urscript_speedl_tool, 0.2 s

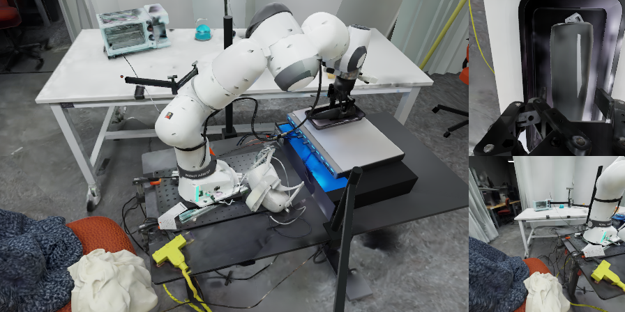R 417 743 1068, -2 100 -1, 33 0 -94, 66. Camera 888, 0 68 73, 100 0 0

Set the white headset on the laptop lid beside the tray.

speedl(in_tool([-0.030, 0.017, -0.132, -0.03, -0.04, 0.12]), a=5)
rq_move(64)
